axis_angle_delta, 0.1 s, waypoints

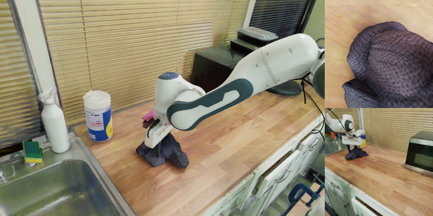R 549 233 40, -1 0 -100, 32 -95 0, 57. Camera 71 665 674, 63 -55 -55, -62 -78 7

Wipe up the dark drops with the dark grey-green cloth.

position: -0.2 -0.1 0.1; rotation: -0.07 -0.15 -0.99 0.2; gripper: 9.2
